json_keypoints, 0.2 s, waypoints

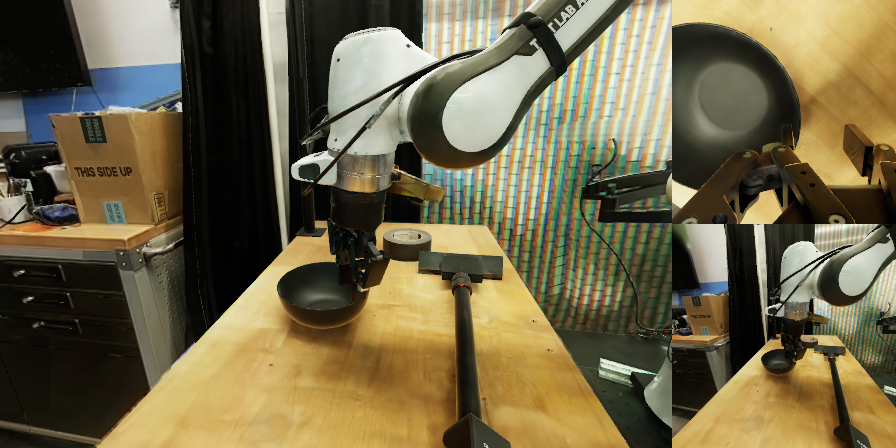R 524 71 107, 12 -12 -99, -67 72 -17, 39. Camera 403 530 360, 28 -91 -30, -96 -28 -4
{"arm": {"points": [508.8, 85.0, 225.6, 543.6, 49.6, 112.4, 503.9, 92.3, 102.3]}}

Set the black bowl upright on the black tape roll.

{"arm": {"points": [517.7, 84.3, 220.2, 552.6, 46.2, 107.8, 513.3, 89.7, 96.7]}}
